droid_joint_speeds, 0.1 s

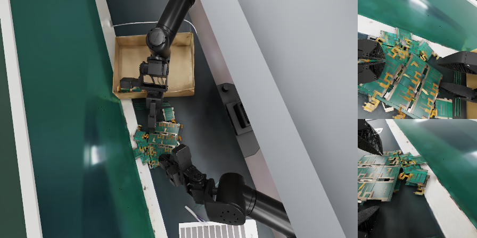R joints -29 -42 56 -96 -128 21 -29, 423 -17 39, 29 65 -70, -27 -64 -72, 92. L joints -8 45 -36 -114 -10 32 -36, 430 112 35, 41 -52 -75, -91 -21 -36, 0. Camera 356 117 766, -6 -19 -98, -95 30 0

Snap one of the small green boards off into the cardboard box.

[-0.05, 0.15, 0.04, 0.13, 0.06, -0.01, 0.00, 0.00, 0.00, -0.01, 0.00, 0.01, 0.00, -0.01, 0.00, 1.00]
